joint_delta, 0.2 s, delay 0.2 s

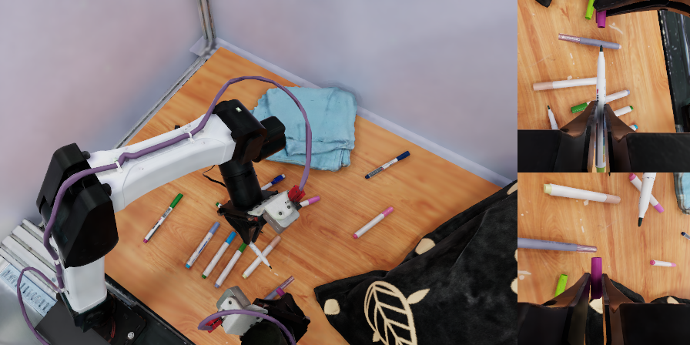R joints 66 84 41 2 19 -37, 217 -5 92, 57 51 -64, 78 -12 61, 11. L joints -19 115 96 -86 46 83, 272 106 138, -42 -62 -67, -91 24 35, 9. Camera 148 2 772, 36 24 -90, 54 -84 -1

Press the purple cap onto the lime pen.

R504492517546518484489 L500500500500500500491
